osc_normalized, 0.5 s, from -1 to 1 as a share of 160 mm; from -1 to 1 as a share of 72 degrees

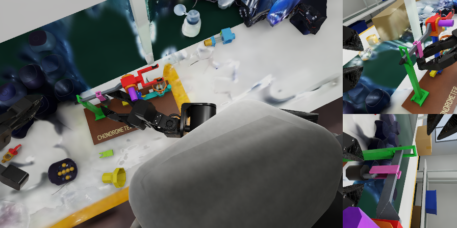R 402 173 138, 68 69 -24, 71 -70 -2, 40. L 419 326 270, 58 -55 -60, -20 61 -76, 26. Camera 145 34 873, 19 -7 -98, -34 -94 0

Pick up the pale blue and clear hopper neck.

[-0.245, -0.267, 0.070, -0.026, 0.014, 0.015, -0.14, 0.000, 0.000, 0.000, 0.000, 0.000, 0.000, 0.42]
